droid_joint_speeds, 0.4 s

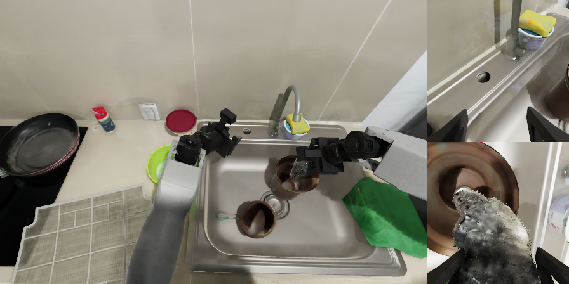R joints -45 -69 68 114 5 -37 47, 520 -278 112, 36 12 -92, 93 2 37, 67. L joints 4 4 -14 -105 -15 41 41, 595 -12 144, 61 -65 -46, -73 -68 0, 55. Torso joints -96. Base. Head 0 54. Camera 160 60 712, 58 -1 -81, 0 -100 1

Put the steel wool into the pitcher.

[-0.06, 0.28, 0.28, -0.02, 0.48, -0.39, 0.11, 0.32, 0.00, 0.00, 0.00, 0.00, 0.00, 0.00, 0.00, 0.38, 0.000, 0.000, 0.000, 0.000, 0.00, 0.00]
